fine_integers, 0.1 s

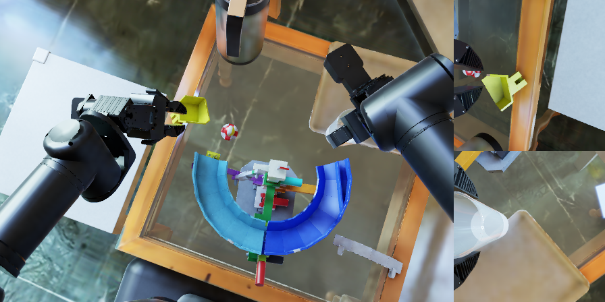R 460 -140 144, 6 7 -100, 78 -62 1, 63. L 385 190 94, 31 -34 -89, 94 21 25, 20. Camera 172 16 1086, 18 6 -98, 31 -95 0
46047,-14044,14399,-27970,-13542,-1352,6348,38548,19027,9402,17266,20292,-779,1962

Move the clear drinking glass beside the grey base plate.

44520,-11597,13101,-28335,-12946,-757,2215,38548,19028,9402,17276,20298,-764,1936
